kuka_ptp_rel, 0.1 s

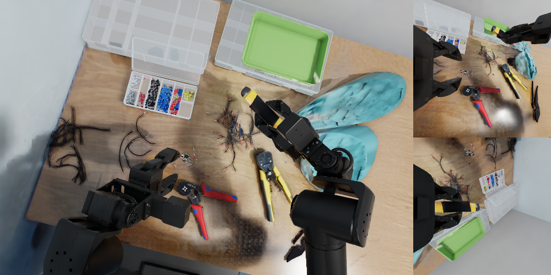R joints -11 -16 20 -113 34 44 58, 522 -94 139, 54 48 -69, 82 -47 31, 32. L joints 21 23 -25 -137 -65 34 -65, 327 88 97, 45 -38 -81, -89 -11 -44, 53. Camera 293 74 843, 17 -6 -98, 25 -96 10

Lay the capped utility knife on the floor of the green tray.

R: PTP_REL {A1 -1.43, A2 0.92, A3 -0.35, A4 1.74, A5 -0.15, A6 1.01, A7 -1.14}
R: GRIP(0.0)
L: GRIP(54.0)
